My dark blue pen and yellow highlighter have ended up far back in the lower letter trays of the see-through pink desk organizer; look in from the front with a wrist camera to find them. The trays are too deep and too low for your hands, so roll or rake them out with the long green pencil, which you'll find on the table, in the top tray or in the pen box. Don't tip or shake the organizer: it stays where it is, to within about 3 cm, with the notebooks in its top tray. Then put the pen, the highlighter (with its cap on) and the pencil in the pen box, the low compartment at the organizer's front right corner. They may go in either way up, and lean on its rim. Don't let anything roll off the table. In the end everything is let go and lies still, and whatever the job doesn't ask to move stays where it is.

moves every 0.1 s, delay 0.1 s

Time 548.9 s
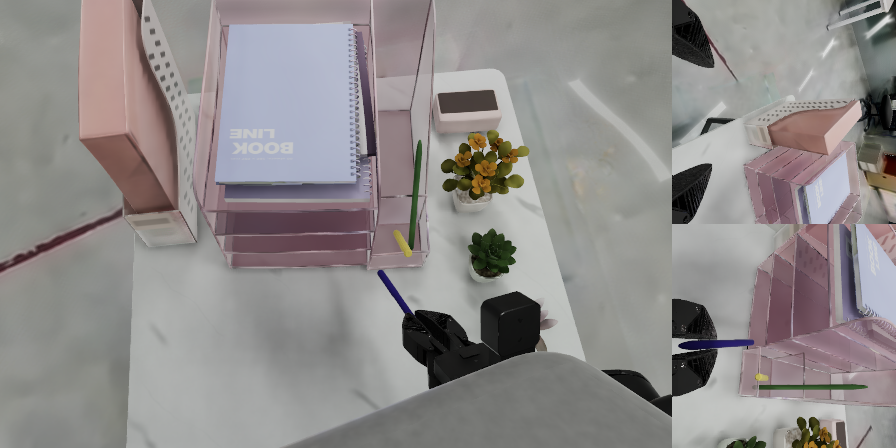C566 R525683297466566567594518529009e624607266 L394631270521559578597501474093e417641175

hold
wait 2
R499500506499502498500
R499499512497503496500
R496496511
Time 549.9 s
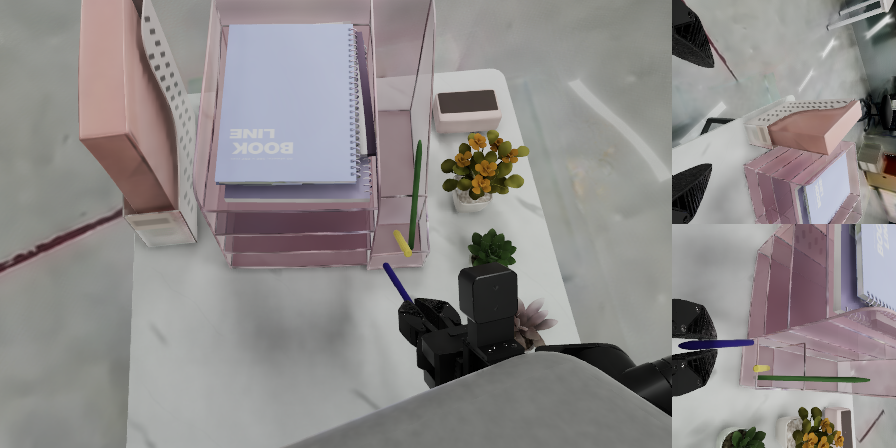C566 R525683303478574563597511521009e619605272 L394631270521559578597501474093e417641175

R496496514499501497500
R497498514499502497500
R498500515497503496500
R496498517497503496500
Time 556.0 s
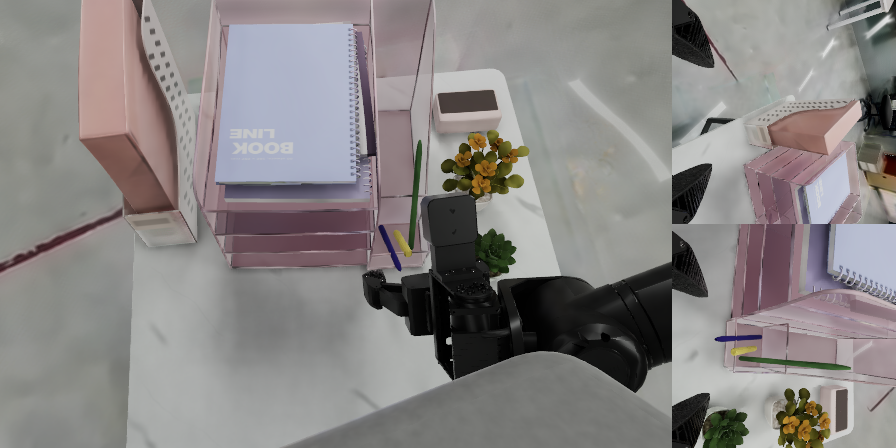C566 R526681314492581559599500513092e610595283 L394631270521559578597501474093e417641175

done
